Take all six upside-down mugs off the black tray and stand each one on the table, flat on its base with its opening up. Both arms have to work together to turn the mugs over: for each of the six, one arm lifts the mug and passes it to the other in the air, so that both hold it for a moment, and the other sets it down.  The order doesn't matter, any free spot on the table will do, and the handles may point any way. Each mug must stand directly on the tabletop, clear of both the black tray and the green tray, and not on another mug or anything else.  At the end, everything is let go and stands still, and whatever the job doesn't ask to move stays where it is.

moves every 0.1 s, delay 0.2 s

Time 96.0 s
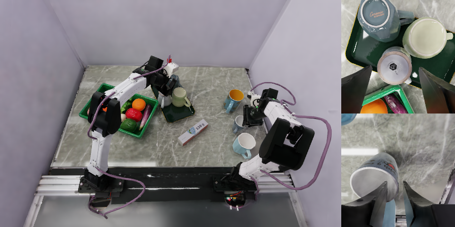C559 R606705352497594534600503501030 L500692401550573546568499427088

R505477509504500497505 L500523502
R504466509504500498500 L500520503
R505458510504500498500 L501515504
R505455510505500498500 L500513504
R501464507503500500500 L500511503
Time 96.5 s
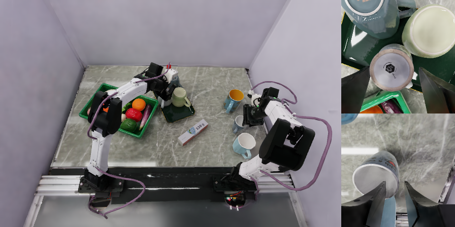C559 R606702352497594534600503501036 L500700400550573546568499427088

R498473504502500503500 L499510502
R493479503501500507500 L498511500
R490481505502500510500 L498512499
R485481507503501512500 L498512499497500501460
R481482509503501514500 L498511499498500501460
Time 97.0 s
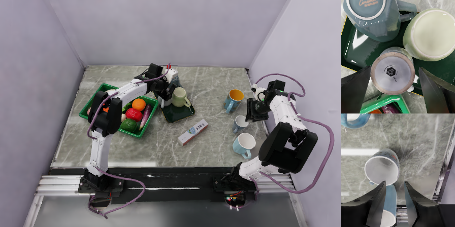C559 R605692353494593535600505501036 L501700401551571548568500427088

R476483509502501515500 L498511499498500501460
R473482510502501515500 L498511498497500501460
R471483510502501515500 L498510498497500501460
R469484510502501516500 L499510498497501501460
R467484511502500516500 L500506497
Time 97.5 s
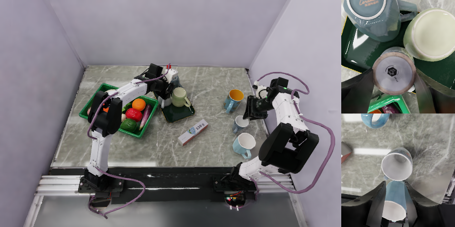C559 R599687353482591536598520499036 L500700402551571548568500427067

R466483512502500516500 L500501497
R467482512503500516500 L500494497
R466482512503501516500 L500488498
R467482512502501516500 L500479497
R466481512502501516500 L500470497
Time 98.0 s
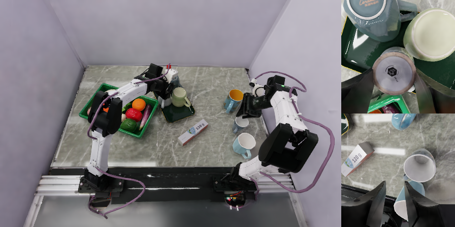C559 R589684354468587536594535498036 L500700402551572548568500427067

R466480512503500516500 L500461497
R466479512503500516500 L500453499
R467479511503500516500 L500447501
R466478512504500516500 L501443502504500499490
R466477512504500516500 L502441504505500498490
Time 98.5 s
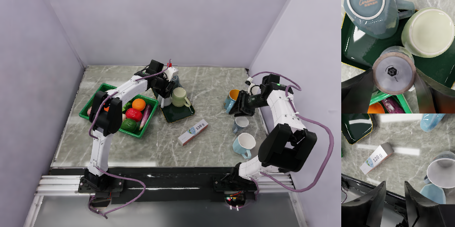C559 R580681356456582536588548497036 L500696400549575543568497427068

R466477512505500516500 L502440505505500498490
R467477512505501517500 L501441504505500498490
R467476512506501517500 L501443503505500498490
R466477511505500517500 L500444500503498495490
R465479509505500517500 L499444498502497492490
